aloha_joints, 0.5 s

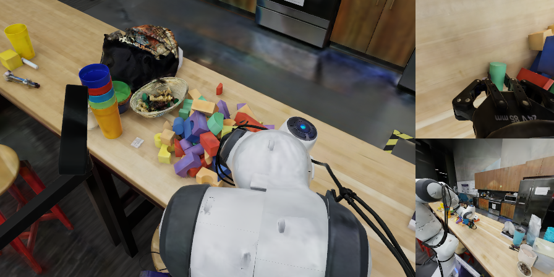R joints 2 -17 9 -159 25 149 18, 397 94 20, 11 20 -97, 46 86 23, 35. Camera -187 -7 873, 61 29 -74, 42 -91 0
[0.040, -0.305, 0.158, -2.780, 0.443, 2.598, 0.317, 0.40]

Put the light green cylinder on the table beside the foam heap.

[-0.037, -0.426, 0.090, -2.772, 0.374, 2.448, 0.261, 0.00]
